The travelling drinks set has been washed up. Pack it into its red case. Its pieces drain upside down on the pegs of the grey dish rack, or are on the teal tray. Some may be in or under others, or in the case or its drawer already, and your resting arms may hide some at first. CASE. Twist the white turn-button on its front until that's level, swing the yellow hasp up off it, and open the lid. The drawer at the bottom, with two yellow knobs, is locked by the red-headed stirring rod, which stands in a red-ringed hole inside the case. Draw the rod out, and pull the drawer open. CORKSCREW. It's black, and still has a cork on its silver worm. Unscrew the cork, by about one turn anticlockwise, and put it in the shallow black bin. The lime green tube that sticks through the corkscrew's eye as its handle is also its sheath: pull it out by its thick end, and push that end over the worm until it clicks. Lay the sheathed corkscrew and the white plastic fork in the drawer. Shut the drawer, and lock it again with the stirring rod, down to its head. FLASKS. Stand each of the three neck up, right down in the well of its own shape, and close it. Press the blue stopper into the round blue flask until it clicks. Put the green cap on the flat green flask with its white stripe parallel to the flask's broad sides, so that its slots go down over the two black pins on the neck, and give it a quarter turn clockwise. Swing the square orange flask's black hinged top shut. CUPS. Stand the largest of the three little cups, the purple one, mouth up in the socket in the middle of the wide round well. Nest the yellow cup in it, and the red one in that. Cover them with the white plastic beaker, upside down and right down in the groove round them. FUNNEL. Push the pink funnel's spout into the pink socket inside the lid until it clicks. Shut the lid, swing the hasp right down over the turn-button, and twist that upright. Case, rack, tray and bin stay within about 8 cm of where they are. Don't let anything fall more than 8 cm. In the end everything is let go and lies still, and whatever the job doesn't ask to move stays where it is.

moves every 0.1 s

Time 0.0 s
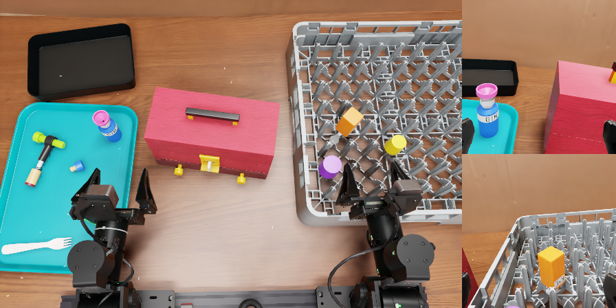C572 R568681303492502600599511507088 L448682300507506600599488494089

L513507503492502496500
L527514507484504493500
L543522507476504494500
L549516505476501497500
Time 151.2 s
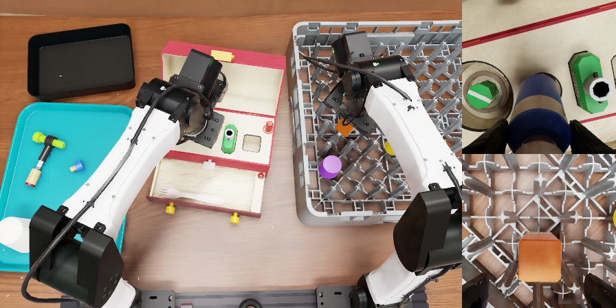C572 R568694335524594523571499430062 L486690325512596526591500459040

L501497501
L501498501
L501498501
L501498501
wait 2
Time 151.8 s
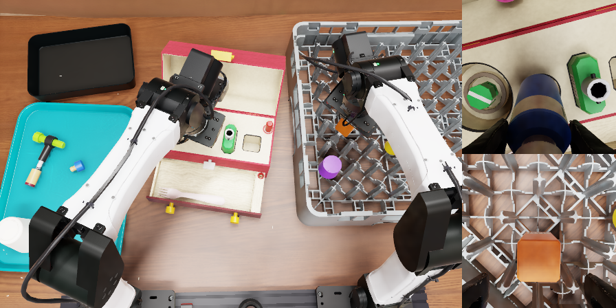C572 R568694335524594523571499430062 L487689326512596526591500459040

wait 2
R501503501499501500500 L501502499
R501506502 L501503498500500498500
R501508503498501500500 L502505497
R501511503497501500500 L501507494500501497500
R501512503497501500500 L500511492498501498500
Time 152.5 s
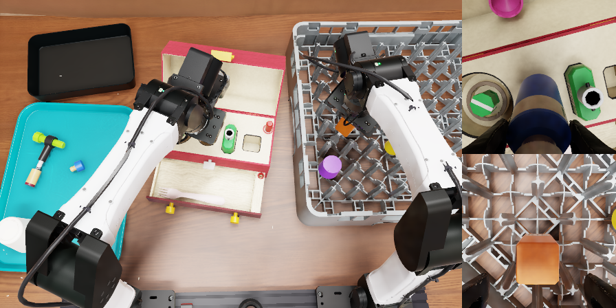C572 R568694336524594523571499429062 L488687327515594531591500458040

R501515503497501500500 L498516490496501499500
R501517504496501500500 L498518490495501500500
R501521502495501500500 L498518490494501500500
R500523502494501500500 L498517490495501500500
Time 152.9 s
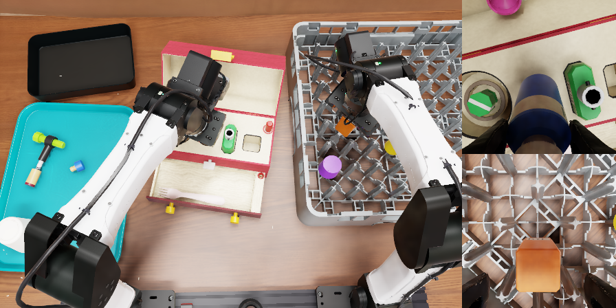C572 R569695336524594523570499429062 L488688327515594531591499458040

R500522501495500500500 L498516489495501500500
R500522501496500500500 L497517487495501500500
R500521500496500500500 L497515487495501500500
R500520500495500500500 L499515491493501501500
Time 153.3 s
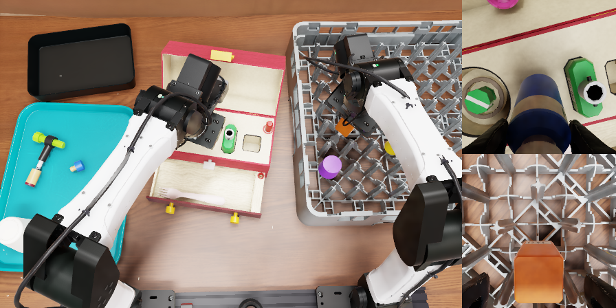C572 R569698337525594522570499428062 L487689326515594531591499458040

R499519500495500500500 L500515495491500502500
R500520500496500500500 L502517498489501503500
R499520500496500500500 L504517503489501503500
R500517499497500500500 L504520504487500504500
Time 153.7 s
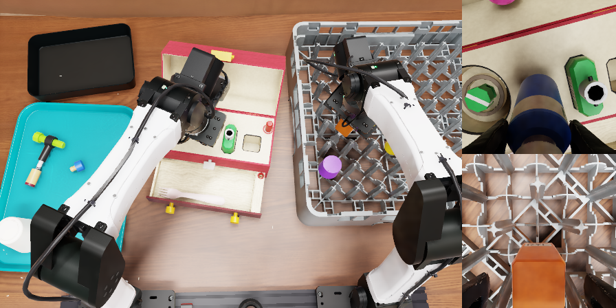C572 R569700337525594522570499428062 L488690326512596525591499458040

R500513501498500500500 L504520502485500504500
R500511500498500500500 L504519502486500504500
R500509500 L504520502487500503500
R499508500 L504521502488500503500
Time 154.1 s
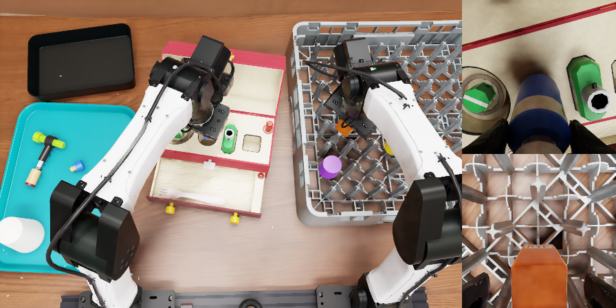C572 R570701337525594523570499428062 L488691328508598515591499458040

R499508500 L504521501489500503500
R499508500 L503523499490500502500
R499507500 L502523498491500501500
R499507500 L501523497492500501500
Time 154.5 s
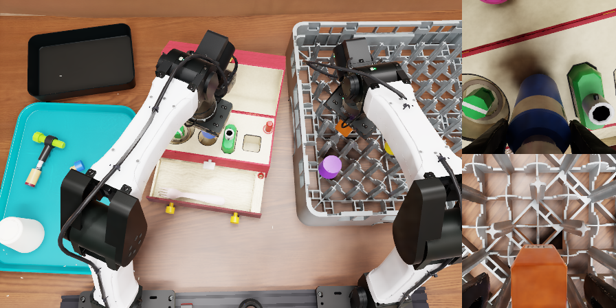C572 R570701337525594523570499428062 L489692330507599512591499458040

R499507500 L500526494491500502500
R499506500 L500529493491500502500
R500504500 L499532492490500502500
L499535491490500502500
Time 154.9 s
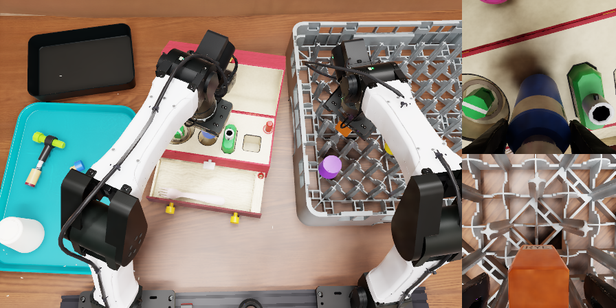C572 R570703337525595521570498428062 L489692330507599512591499458040

L499537490489500502500
L498538490489500503500
L498541490489500503500
L498544490489500503500
L498546489489500503500
L500500500500500500500
L500500500500500500500
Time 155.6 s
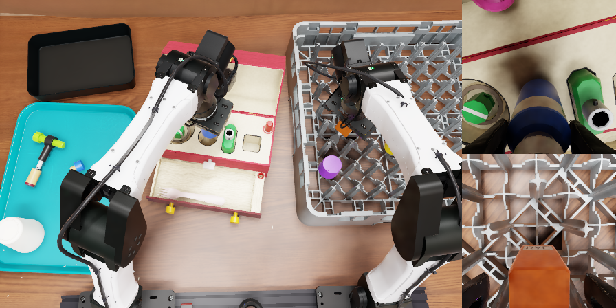C572 R570703337525595521570498428062 L490692331508599515591499458040

hold
L500503499
L501503499
R500500500500500500470 L499495495501500499500
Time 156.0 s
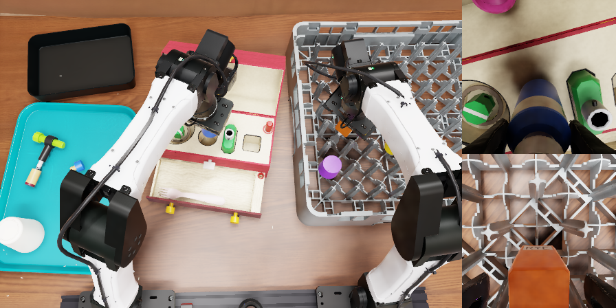C572 R570703337525595521570498428054 L490692331508599515591499458040

R500500500500500500469 L497487491503500498500
R500500500500500500485 L495487486506500496500
R500500500500500500495 L493493481507500495500
R500500500500500500495 L492507479505500496500
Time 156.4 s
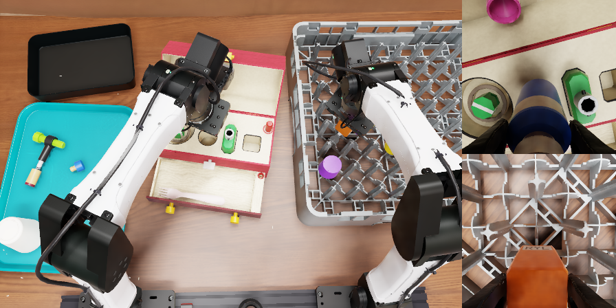C572 R570703337525595521569498428037 L489685329513595527591499458040

R499500500500500500495 L491517480502500498500
R499500500500500500505 L493519484
L494516488496500501500
L496512492496500501500
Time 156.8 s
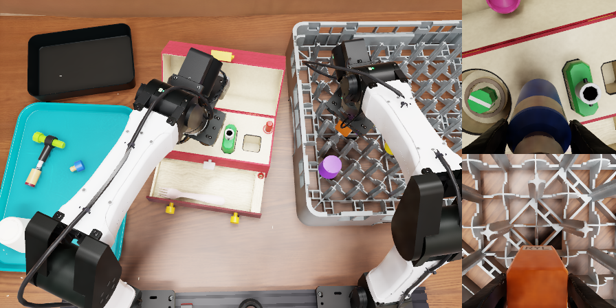C572 R570703337525595521569498428037 L488687326515594529591499458040

L497511493497500500500
L497511493497500500500
L497511493496500501500
L498508494497500500500
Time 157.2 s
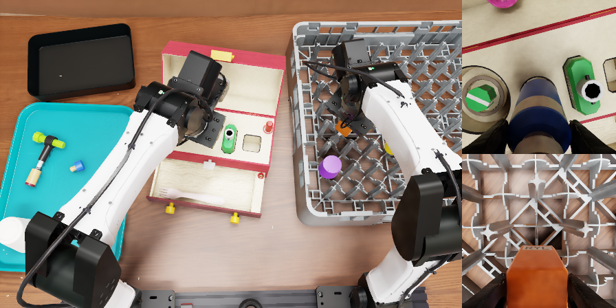C572 R570703337525595521569498428037 L488688325515595529591499458040

L499505496
L499504497
hold
hold
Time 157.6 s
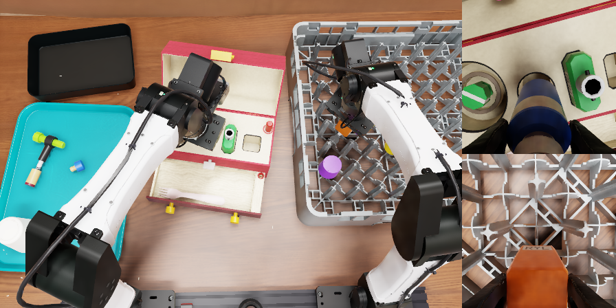C572 R570703337525595521569498428037 L488690324515595527591498458040

hold
hold
L499502501505500498500
L498505501511500496500
L497507499508500497500
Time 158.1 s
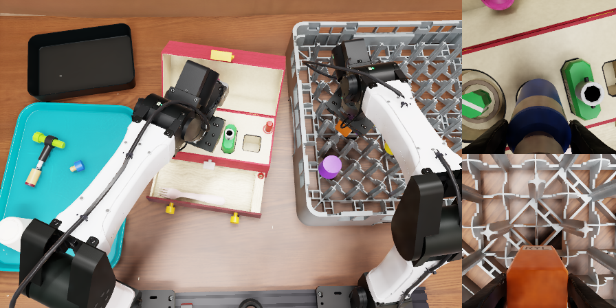C572 R570703337525595521569498428037 L488691325518592534591497458040

L496507496503500500500
L496506497
L496505497
L498504500498500502500
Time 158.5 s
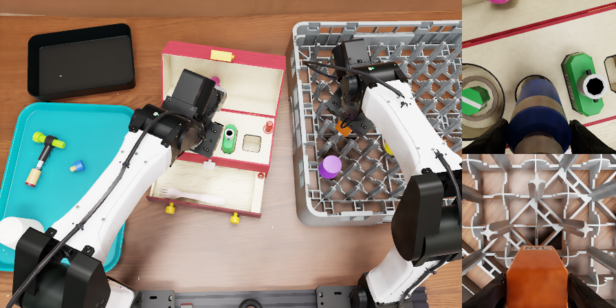C572 R570703337525595521569498428037 L487692324519592535591497458040

L499505503495500503500
L500506507493500504500
L502507510493500505500
L503510511491500505500
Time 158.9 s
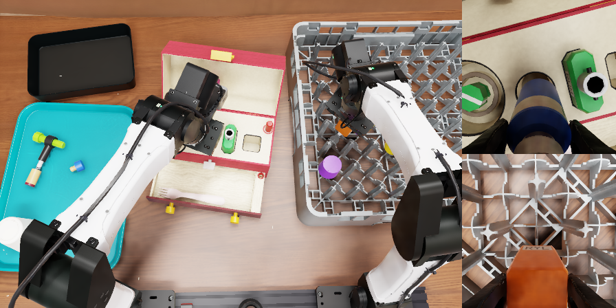C572 R570703337525595521569498428037 L487692324516594530591498458040

L503512512490500506500
L503512512490500505500
L503514512491500505500
L503516512492500505500
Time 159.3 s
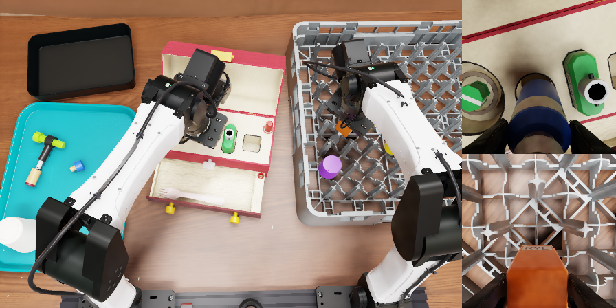C572 R570703337525595521569498428037 L488692326512597521591497458040

L503517511492500505500
L502519509493500504500
L501521506495500503500
L501523506495500503500
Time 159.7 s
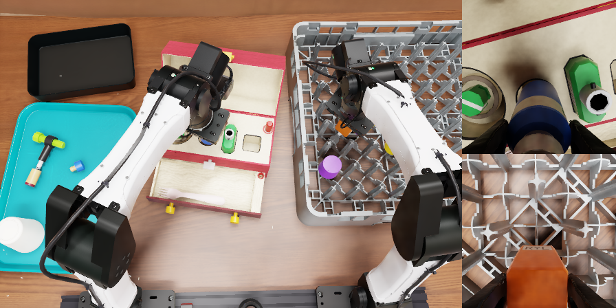C572 R570703337525595521569498428037 L489692327511598518591498458040

L501526504495500503500
L500528504494500503500
L500531502494500504500
L499534502493500504500
L499537500493500504500
L499538500493500504500
L500500500500500500500
L500500500
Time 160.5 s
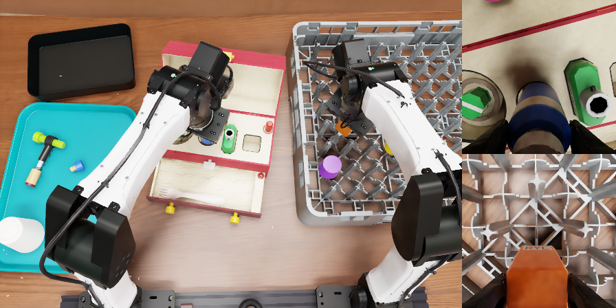C572 R570703337525595521569498428037 L489692327511597519591498458040

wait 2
L499493498504500498500
L497484494507500497500
L496486492513500494500
L495491493517500493500
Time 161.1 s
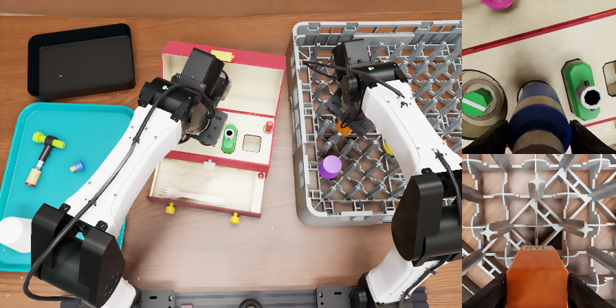C572 R570703337525595521569498428037 L488689326516594530591498458040

L495499493511500496500
L495504494503500499500
L497504500
L498503501
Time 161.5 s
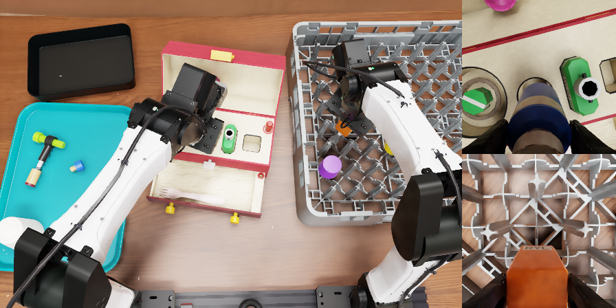C572 R570703337525595521569498428037 L488689324519592535591498458040

L499501502
L498501502
L498500502
L498501501
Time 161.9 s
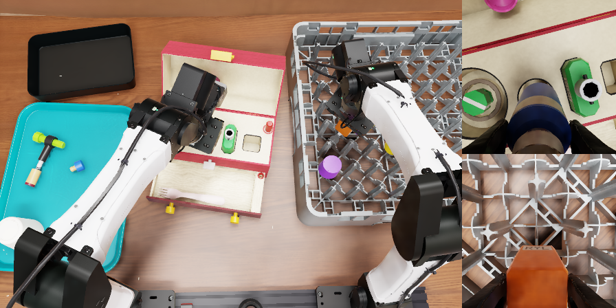C572 R570703337525595521569498428037 L487689325519592536591498458040

L499501501
hold
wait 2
L499503501504500499500
L499505501509500498500
